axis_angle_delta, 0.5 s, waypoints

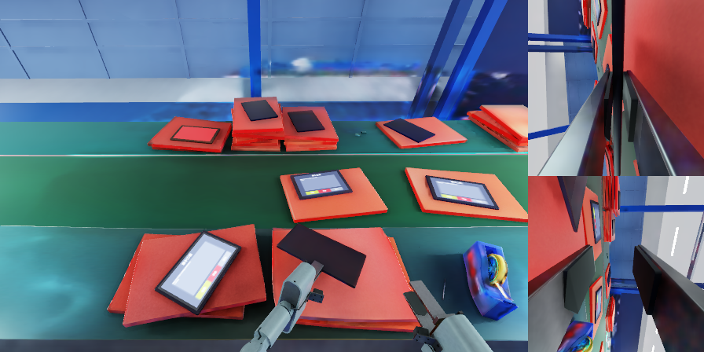R 394 -354 212, 99 11 -9, 9 1 100, 39. L 500 -148 138, 76 -57 -32, -28 17 -95, 9. Base. Camera 117 1 807, 77 0 -64, 0 -100 -1

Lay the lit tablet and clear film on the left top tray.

right position: 0.0 -1.8 0.0; rotation: 0.06 -0.06 -1.00 1.4; gripper: 3.8
left position: 0.1 -1.7 -0.7; rotation: 0.05 0.87 -0.48 1.4; gripper: 0.0
base: 0.0 0.0 0.0
